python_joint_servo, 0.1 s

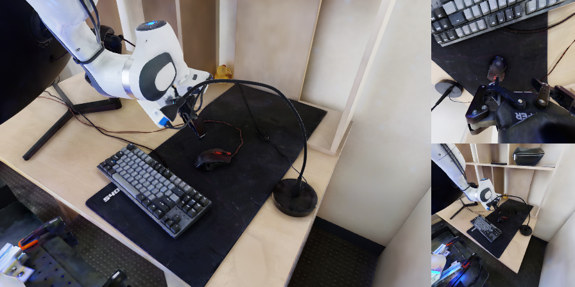R joints 6 23 -8 -129 -11 166 32, 605 -24 80, 24 -10 -97, 39 92 0, 88. Camera 88 -464 609, 62 44 -65, 58 -82 0
arm.servo_j([0.107, 0.398, -0.140, -2.243, -0.194, 2.889, 0.552])
arm.gripper.move(0.088)

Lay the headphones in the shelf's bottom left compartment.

arm.servo_j([0.058, 0.276, -0.012, -2.297, -0.166, 2.842, 0.333])
